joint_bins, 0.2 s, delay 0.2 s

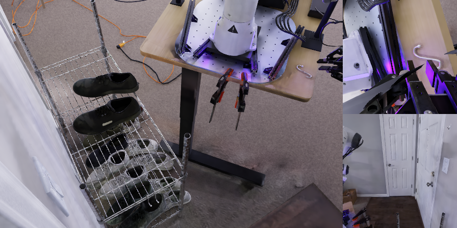R joints 35 42 43 -122 -12 100 119, 14 332 71, -36 -72 -59, 27 53 -81, 22. Camera 947 127 863, -54 -22 -81, -38 93 0

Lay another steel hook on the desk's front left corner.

123 121 130 126 130 123 124 65
